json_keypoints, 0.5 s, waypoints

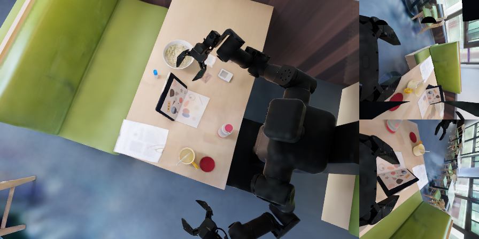R 506 -201 254, 35 66 -66, 91 -41 7, 108. L 272 450 140, 76 -30 -57, -38 -92 -2, 108. Camera 382 257 1290, 7 -21 -98, -95 -31 0
{"right": {"points": [463.7, -280.2, 332.9, 447.6, -174.3, 249.0, 563.9, -226.7, 258.0]}, "left": {"points": [180.6, 486.6, 208.6, 247.8, 391.1, 139.0, 296.4, 509.3, 141.1]}}

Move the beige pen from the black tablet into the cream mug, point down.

{"right": {"points": [515.7, -218.2, 326.9, 485.7, -153.2, 211.4, 608.5, -178.9, 235.7]}}
